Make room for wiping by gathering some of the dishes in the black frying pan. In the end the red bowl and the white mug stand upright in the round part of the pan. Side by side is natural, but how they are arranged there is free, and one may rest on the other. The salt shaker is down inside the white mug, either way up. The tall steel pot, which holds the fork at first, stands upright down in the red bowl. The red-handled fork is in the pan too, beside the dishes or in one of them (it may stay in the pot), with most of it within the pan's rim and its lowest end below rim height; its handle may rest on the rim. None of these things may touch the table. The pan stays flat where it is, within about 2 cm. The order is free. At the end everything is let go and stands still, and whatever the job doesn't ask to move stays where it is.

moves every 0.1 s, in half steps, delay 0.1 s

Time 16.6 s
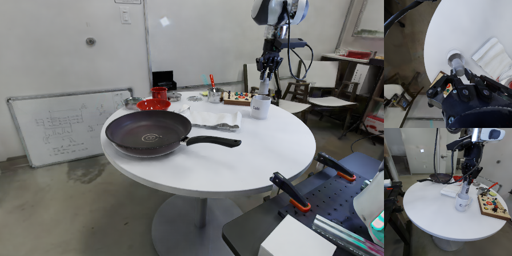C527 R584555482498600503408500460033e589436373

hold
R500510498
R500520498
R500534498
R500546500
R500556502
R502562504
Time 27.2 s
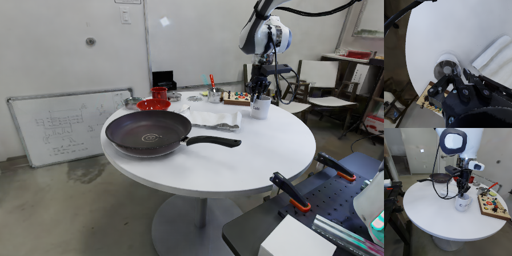C527 R575580478500600500408500460021e583447381

R498498498500500502484
R498498498500500502493
R498498500500500502493
R498498500500500502493
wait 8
R498484502
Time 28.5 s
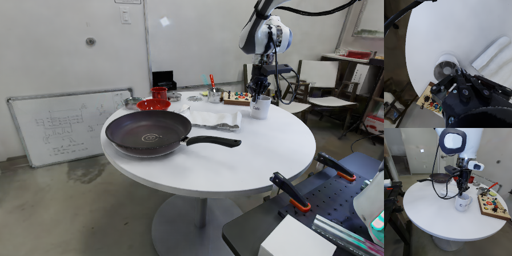C527 R575580477500600500408500460006e583446380

R498468502
R498448500
R498432498500502500493
R484424484500504498493
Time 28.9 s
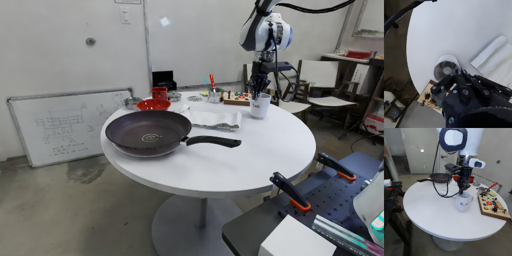C527 R575576478499600500408499460006e583445379

R469424473498508498493
R448436458498510496493
R435450451499512494493
R429466446499512494493
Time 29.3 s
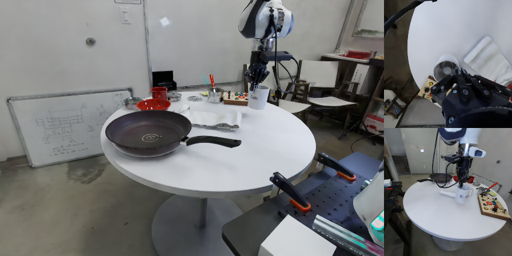C527 R569565475497600500408497462006e583439374

R431476444499512492493
R435482447499514492493
R437484449499514492493
R435486451501514492493
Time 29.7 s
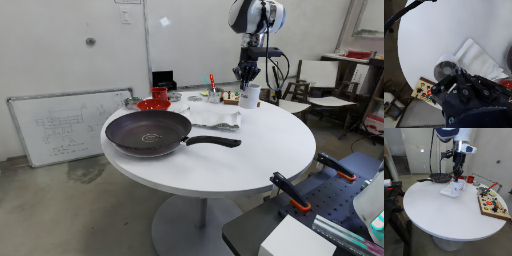C527 R555562467496600499406496466006e580435368

R435486453501514492493
R432488455503514492493
R432490457503514492493
R432490457505514492493
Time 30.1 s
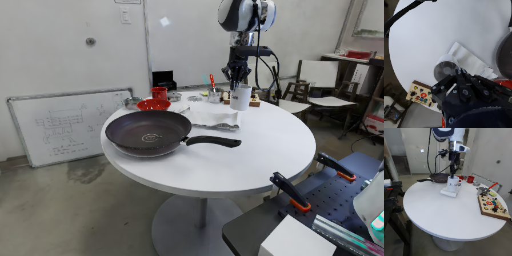C527 R543561459497600498405496470006e577433364

R430490458505514492493
R428490460505514494493
R428492460505514494493
R428492462505514494493
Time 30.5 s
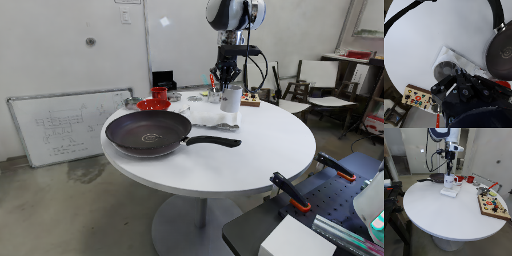C527 R531560451498600497403497475006e573431360

R428492462507514495493
R426492462507514495493
R426492462507514495493
R424492462507514495493
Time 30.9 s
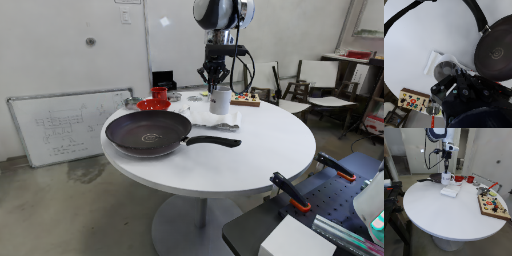C527 R519559444498600497402497480006e570431357

R425492464507514495493
R423492466507514495493
R423492468505514494493
R421492469505514494493
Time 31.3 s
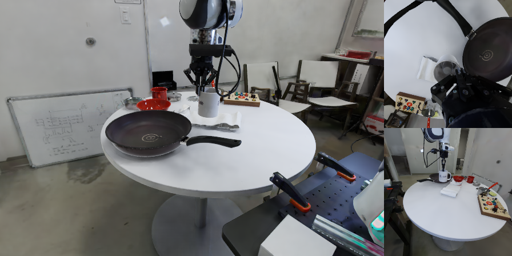C527 R507559436498600498401498485006e567431354

R419492471505514494493
R419494471505514494493
R417498469505514494493
R417504471503514492493
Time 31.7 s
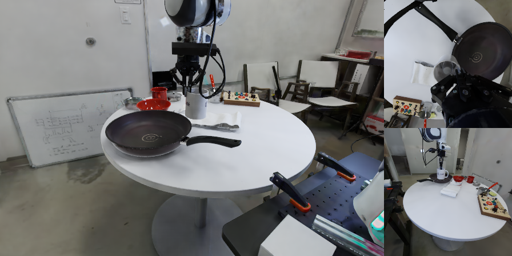C527 R495557428497600498401497490006e564431352

R415510471503514492493
R414516473503514492493
R414522475503514492493
R416534477503514490493
